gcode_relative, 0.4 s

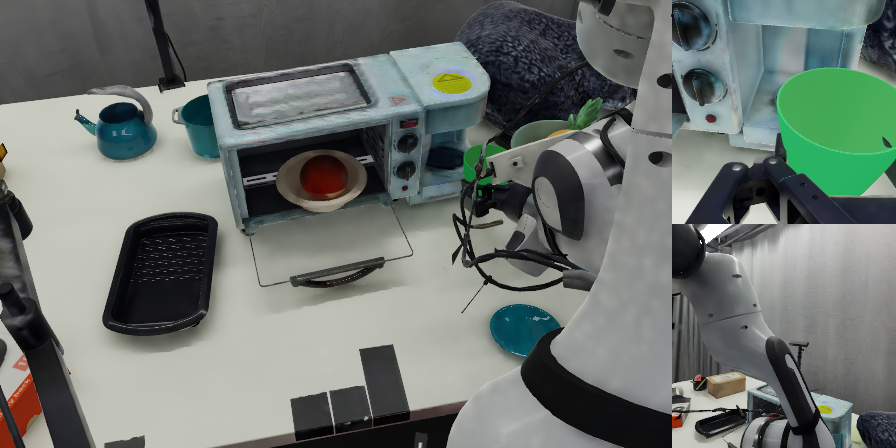R 611 -135 87, 91 18 -37, 20 -98 4, 68. Camera -109 197 722, 72 -9 -69, -15 -99 -4

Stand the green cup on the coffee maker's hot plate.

G91 G1 X22.6 Y3.1 Z-5.8 A0.0 B0.0 C0.0 S27.7
